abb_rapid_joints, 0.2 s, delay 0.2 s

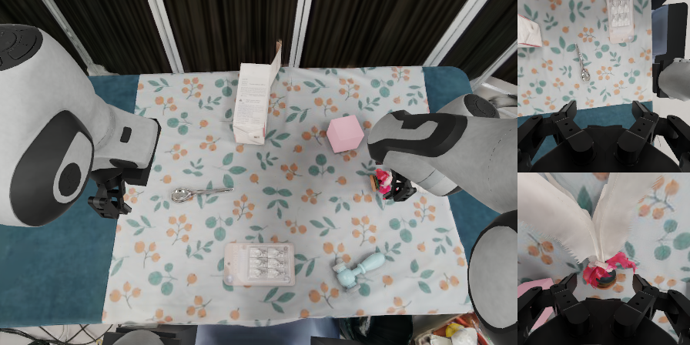R joints 1 17 -8 -138 22 150 9, 473 -298 54, -4 16 -99, -99 -16 1, 85. L joints -1 -40 -1 -154 -1 113 45, 325 236 302, -3 -1 -100, -100 3 3, 85. Camera 151 3 858, 36 2 -93, 9 -100 1
T_ROB_R: MoveAbsJ [0.9,16.9,-8.0,-138.2,22.3,150.1,9.0], vmax, fine, tool0;
T_ROB_R: g_MoveTo 85.0;
T_ROB_L: MoveAbsJ [-1.1,-39.5,-0.6,-154.5,-1.1,113.1,45.2], vmax, fine, tool0;
T_ROB_L: g_MoveTo 85.0;

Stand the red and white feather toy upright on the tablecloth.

T_ROB_R: MoveAbsJ [0.5,19.7,-7.0,-137.5,24.4,152.2,7.4], vmax, fine, tool0;
